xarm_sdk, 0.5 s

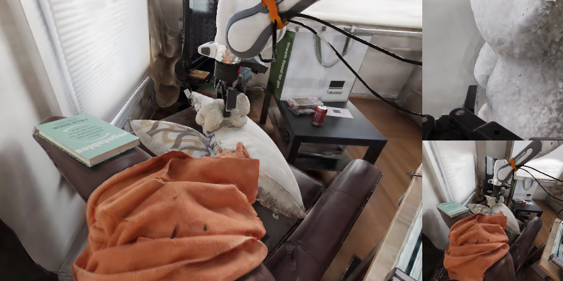R 656 152 397, 4 -2 -100, -86 50 -4, 89. Camera 186 687 784, 56 -58 -59, -69 -72 6
arm.set_servo_cartesian([656.5, 151.9, 396.8, -177.7, 0.3, -120.2])
arm.set_gripper_position(850)

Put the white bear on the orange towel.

arm.set_servo_cartesian([656.6, 152.6, 381.5, -176.3, 0.2, -120.7])
